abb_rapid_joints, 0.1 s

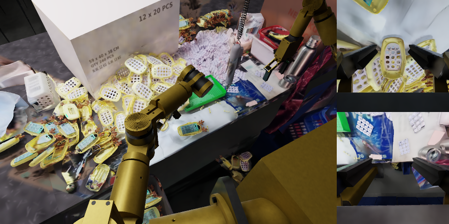R joints -48 41 86 -99 58 134 28, 424 -453 136, -2 2 -100, 3 -100 -2, 91. L joints 13 105 2 -39 -68 89 80, 487 118 25, 16 19 -97, -49 87 9, 77. Camera -33 356 927, 52 -26 -81, -46 -89 0
T_ROB_R: MoveAbsJ [-48.3,41.1,85.7,-99.1,58.3,134.5,27.7], vmax, fine, tool0;
T_ROB_R: g_MoveTo 91.0;
T_ROB_L: MoveAbsJ [13.1,104.6,2.2,-38.8,-68.1,89.3,80.1], vmax, fine, tool0;
T_ROB_L: g_MoveTo 77.1;

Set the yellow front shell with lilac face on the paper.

T_ROB_R: MoveAbsJ [-48.7,40.7,86.0,-99.4,58.7,134.5,27.6], vmax, fine, tool0;
T_ROB_L: MoveAbsJ [13.7,104.5,2.4,-38.7,-67.8,88.7,80.1], vmax, fine, tool0;
T_ROB_L: g_MoveTo 72.5;
